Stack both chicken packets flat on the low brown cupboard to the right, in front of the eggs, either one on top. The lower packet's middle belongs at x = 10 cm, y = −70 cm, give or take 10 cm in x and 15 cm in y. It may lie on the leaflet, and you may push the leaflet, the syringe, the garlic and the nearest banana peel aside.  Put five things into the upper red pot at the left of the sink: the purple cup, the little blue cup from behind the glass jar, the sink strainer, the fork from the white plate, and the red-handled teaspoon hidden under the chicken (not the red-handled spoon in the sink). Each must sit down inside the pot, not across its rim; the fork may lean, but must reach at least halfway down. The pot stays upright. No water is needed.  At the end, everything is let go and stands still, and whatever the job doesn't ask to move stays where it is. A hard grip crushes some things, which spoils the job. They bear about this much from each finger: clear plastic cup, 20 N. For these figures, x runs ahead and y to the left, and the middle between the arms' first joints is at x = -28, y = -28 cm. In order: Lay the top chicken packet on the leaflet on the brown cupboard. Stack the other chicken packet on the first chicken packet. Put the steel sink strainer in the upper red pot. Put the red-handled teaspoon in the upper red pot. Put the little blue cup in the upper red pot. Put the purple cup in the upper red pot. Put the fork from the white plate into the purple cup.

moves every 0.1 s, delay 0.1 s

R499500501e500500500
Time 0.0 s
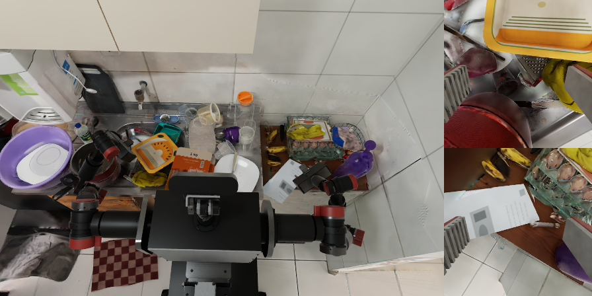C561 R594772370503583556580464548071e621769303 L391771393502595530572519433070e358753341

R496500501501499501500e499501499
R491501503501498503500e498502497
R485503505501498504500e497502497
R480504508502497505500e496503496
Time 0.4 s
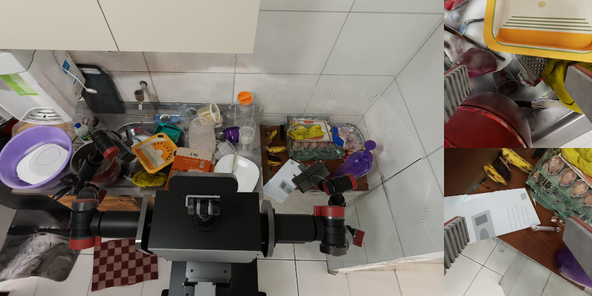C561 R592773371500582558580465549071e620769303 L391771393502596530572519433070e358753341

R475505509502496506500e495504494
R470505509502495508500e494504494
R465505509502495510500e494504492
R460506509502495511500e493505491
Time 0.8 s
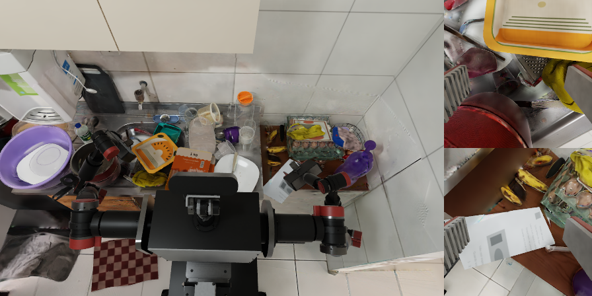C561 R580775376488579560580472553071e618771300 L391771393502596530572519433070e358753341

R456506508502495513500e492505490
R452506506502495515500e491505488
R449505505501495516500e490505488
R446504503500496517500e489505490
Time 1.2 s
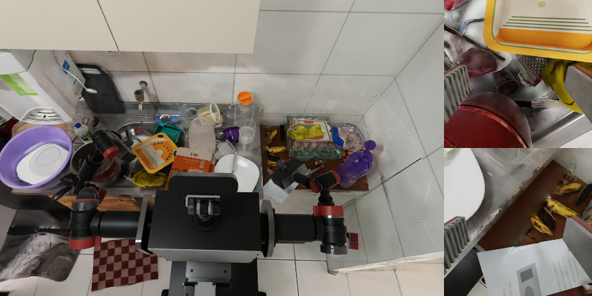C561 R561778380468573561580486559071e615773295 L391771393502596530572519433070e358753341

R444502500500497518500e489505488
R444501497500497519500e490505485
R444499495499498521500e489504483
R444497493498500522500e489504483
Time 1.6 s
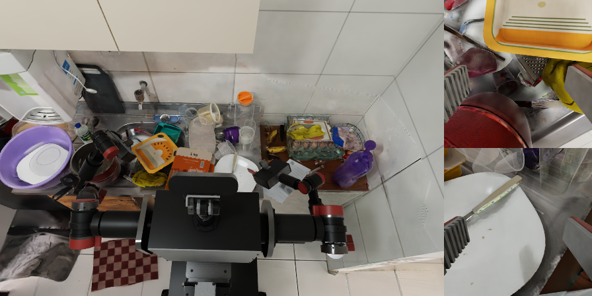C561 R537779380446560559578508562071e610775290 L391771393502596530572519433070e358753341

R446496491497500522500e488504484
R449495490496501522500e488503483
R452493489495503523500e488502483
R455493487494503523500e488502482
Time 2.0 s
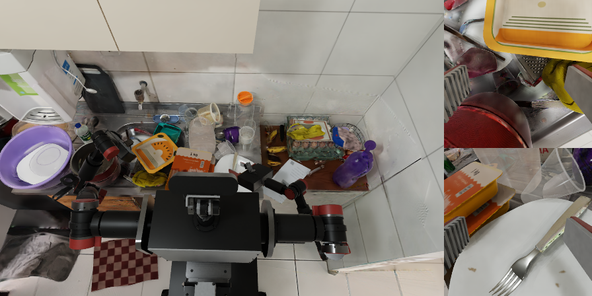C561 R514778377430542558571536561071e605777283 L391771393502596530572519433070e358753341

R459493486494504523500e488501482
R463493487493506522500e488500482
R468494486492507522500e488500483
R472494486492507521500e489499482
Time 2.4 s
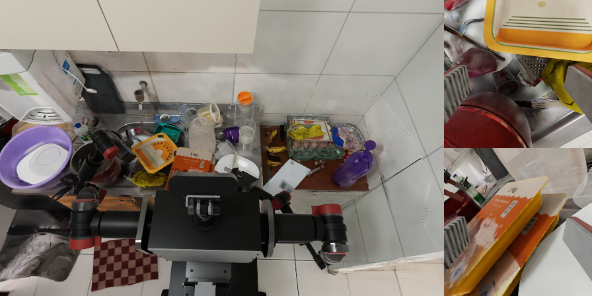C561 R496775372423522560558563551071e600777276 L391771393502596530572519433070e358753341

R477495485491507520500e488499483
R481496485491508519500e489498483
R484499485491509518500e489498483
R488500485491509517500e489497484
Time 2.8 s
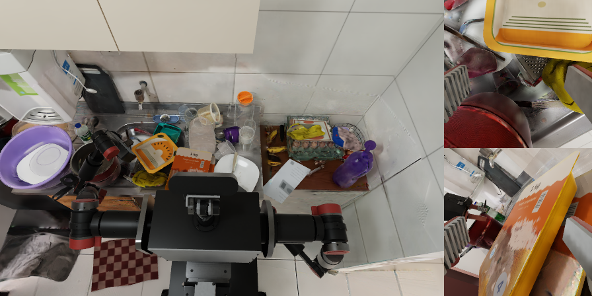C561 R487774366426507567542583537071e595776269 L391771393502596530572519433070e358753341

R491500484491509516500e490497485
R494501484491509514500e490496485
R497502484493509512500e490496485
R499503484492509512500e491496487
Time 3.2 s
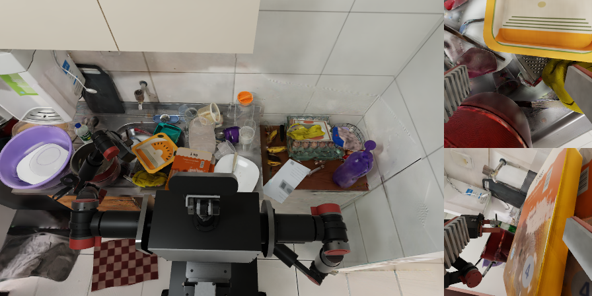C561 R483775359435500576525595521071e591775263 L391771393502596530572519433070e358753341

R500503484493509511500e492496488
R502504484494509510500e492496489
R502503485495508508500e493496490
R503503486495507507500e494496491
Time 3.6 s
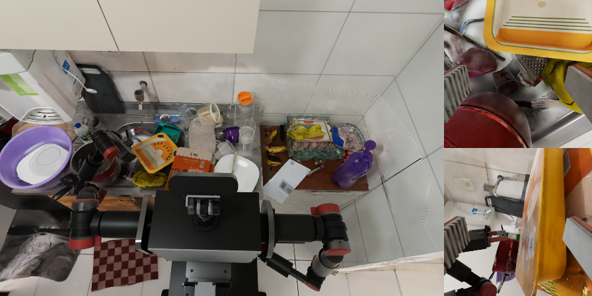C561 R483777352445499584512599510071e588774258 L391771393502596530572519433070e358753341

R504502487495506507500e495496492
R504502489496505506500e496497493
R504501491497504504500e496497494
R503500493497504503500e497498495
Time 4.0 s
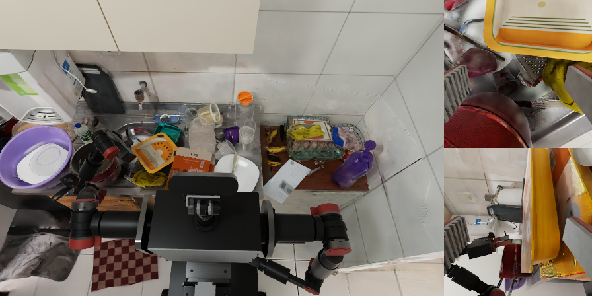C561 R484778346453499588504600503071e586772255 L391771393502596530572519433070e358753341

R502500495498503503500e497499497
R502500498e499499498
Re500500499
hold
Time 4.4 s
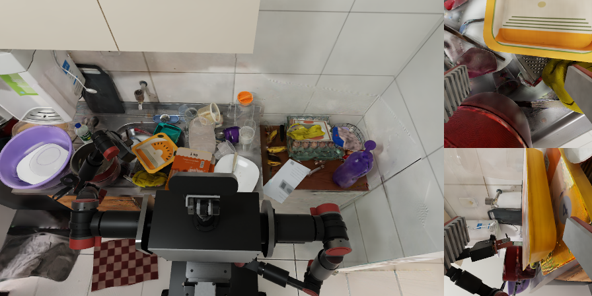C561 R485778344455500589501600501071e585772254 L391771393502596530572519433070e358753341

hold
R500499502
R500499501
hold
R498502505500500500484
R496505508500500500484
R495505510500500500475e490499498
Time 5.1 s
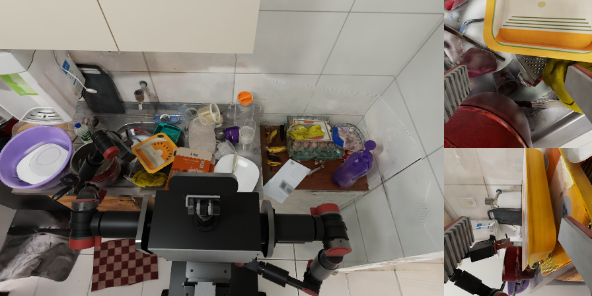C561 R484779345455500589501600501061e584772254 L391771393502596530572519433070e358753341

R495505510500500500481e489498496
R495504509500500500475
R495504510500500500482
R494502511500500500491
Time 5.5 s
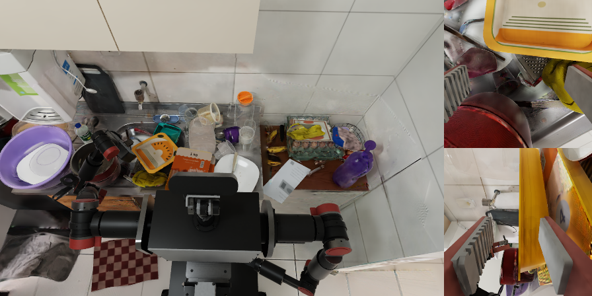C561 R482781349455500589501600500031e581772254 L391771393502596530572519433070e358753341

R494501511e489499500
R494500511e489499499
R495500510
R497500506500500500474
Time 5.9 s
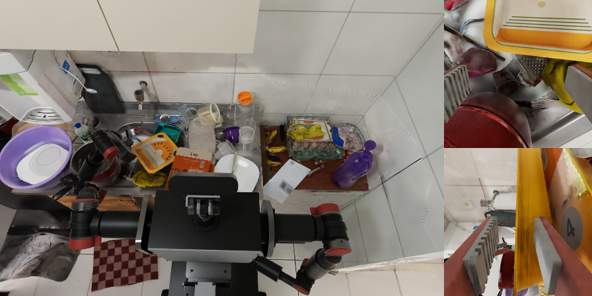C561 R480782354455500589501600500026e577772256 L391771393502596530572519433070e358753341

R499500502500500500474
R500500500500500500484
hold
hold
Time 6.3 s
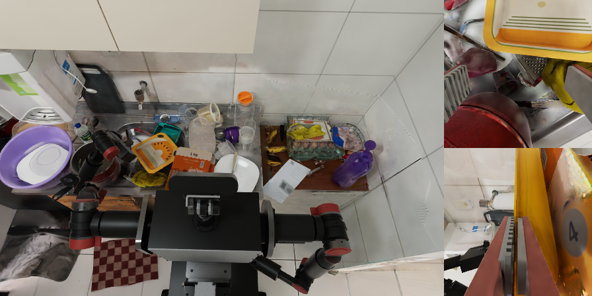C561 R479782354455500589501600500003e576773256 L391771393502596530572519433070e358753341

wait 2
R500495499501500501499
R500490499
R501489498502500501499
R502488495503501502499
R503490493
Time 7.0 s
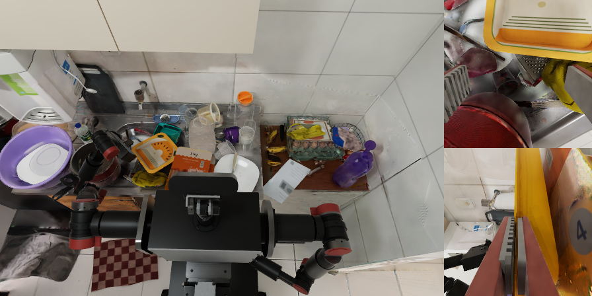C561 R480780354455499589501600502003e577772255 L391771393502596530572519433070e358753341

R503492491e502494489
R502495493e501495489
R502496496
R502497497501500501499
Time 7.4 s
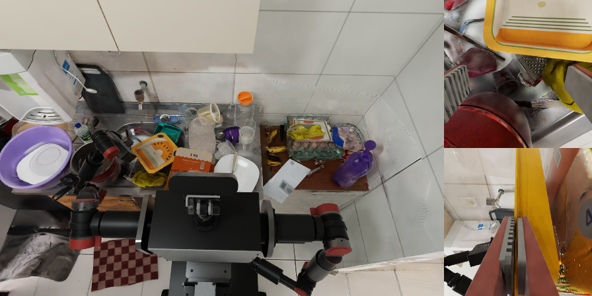C561 R480777350455497589500600503003e577771253 L391771393502596530572519433070e358753341

R502497497
R501497497
R501497497e499496493
R501497498e498496493
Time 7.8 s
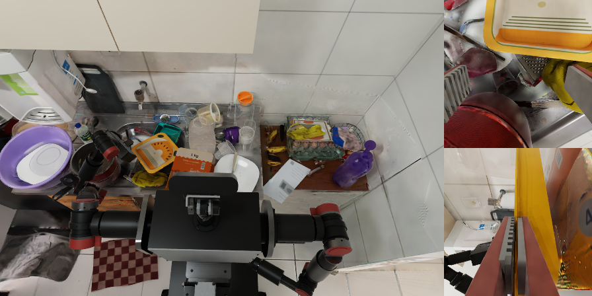C561 R481777349456496589500600504003e578771252 L391771393502596530572519433070e358753341

R500498499
R500498499
R501498499
R501497498
R501497498
